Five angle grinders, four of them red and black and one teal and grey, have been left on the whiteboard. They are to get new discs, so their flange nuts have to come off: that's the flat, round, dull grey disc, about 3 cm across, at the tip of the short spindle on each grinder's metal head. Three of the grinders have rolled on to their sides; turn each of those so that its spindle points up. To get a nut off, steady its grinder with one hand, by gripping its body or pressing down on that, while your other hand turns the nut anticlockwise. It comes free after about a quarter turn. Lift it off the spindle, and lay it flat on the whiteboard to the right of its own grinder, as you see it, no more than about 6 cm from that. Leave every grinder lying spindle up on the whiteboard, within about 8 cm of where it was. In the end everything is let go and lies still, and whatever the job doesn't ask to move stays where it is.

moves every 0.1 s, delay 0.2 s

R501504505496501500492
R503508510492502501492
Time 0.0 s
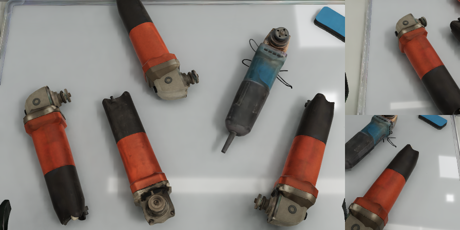C568 R577659284494551586600498509100 L425659284503556583600502496101

R504516519485504501500
R506520526481506501500
R507523530479507501500
R508523531478507501500
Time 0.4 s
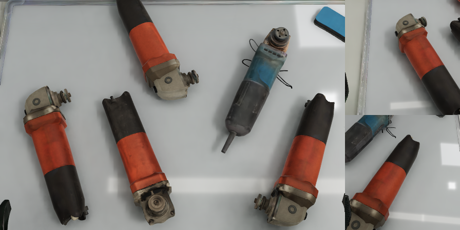C568 R577662287494560580600500507093 L425659284503556583600502496101

R508523530478508501500
R508522531479508501500
R503520531481508499500
R498520530482508498500
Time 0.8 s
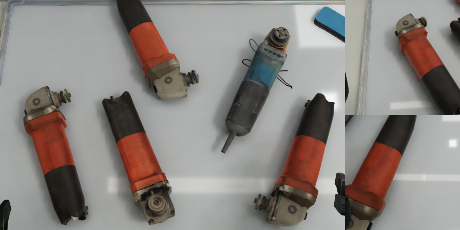C568 R579672296498580560600503499093 L425659284503556583600502496101

R491522526482509495500
R487523523483511493500
R482525519484513491500
R480526516484514489500
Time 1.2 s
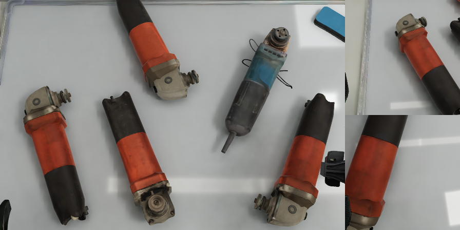C568 R577680303504592539600499490093 L425659284503556583600502496101

R478527512484514488500
R478525510485513487500
R485517507490510490500
R488514506492509491500
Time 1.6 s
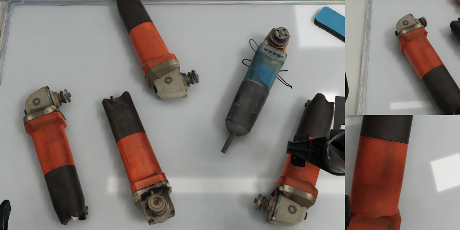C568 R570690308519596519597486478093 L425659284503556583600502496101

R490512505493508491500
R489512505493507492500
R491510504493506492500
R494507503495504494500
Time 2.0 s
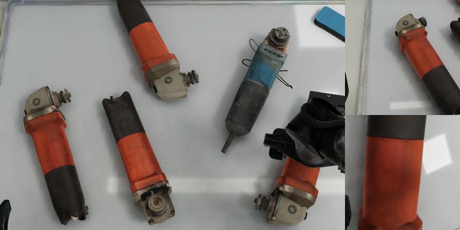C568 R565695310528596507592475471093 L425659283503556583600502496101

R496506502496504495500
R496505501496503495500
R496505501496503495500
R495505501496503495500
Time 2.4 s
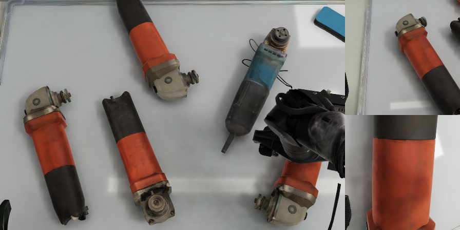C568 R562698311533594501590469468093 L425659283503556583600502496101

R495505500496504496500
R497504500496503496500
R499502499497502497500
R500500499498502498500
